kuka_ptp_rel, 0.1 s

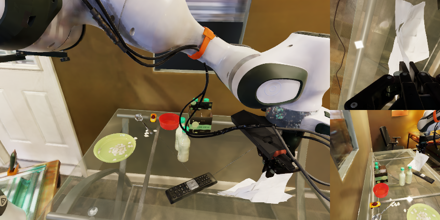R joints -4 41 -17 -79 12 123 -10, 721 -212 176, 7 -3 -100, 21 98 -1, 9. Camera 333 -388 546, 35 80 -50, 92 -39 1

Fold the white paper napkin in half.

PTP_REL {A1 1.68, A2 0.21, A3 -0.43, A4 -0.90, A5 -1.17, A6 0.99, A7 1.51}
GRIP(0.0)
